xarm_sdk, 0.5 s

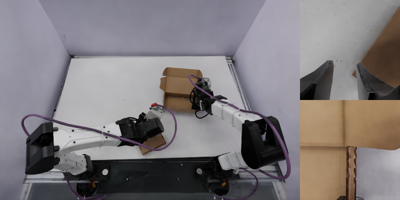R 332 -244 65, 59 -7 -80, -13 -99 -1, 6. L 179 45 121, 64 -16 -75, -50 -83 -25, 24. Camera -110 9 862, 51 0 -86, 0 -100 0
right.set_servo_cartesian([331.9, -243.9, 65.2, -179.5, -36.7, -8.1])
right.set_gripper_position(57)
left.set_servo_cartesian([178.7, 45.3, 121.0, -161.6, -37.5, -42.7])
left.set_gripper_position(225)

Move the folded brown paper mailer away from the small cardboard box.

right.set_servo_cartesian([334.3, -312.3, 46.2, -180.1, -33.6, -5.7])
right.set_gripper_position(0)
left.set_servo_cartesian([125.0, 16.2, 119.8, -158.6, -29.7, -59.6])
left.set_gripper_position(231)
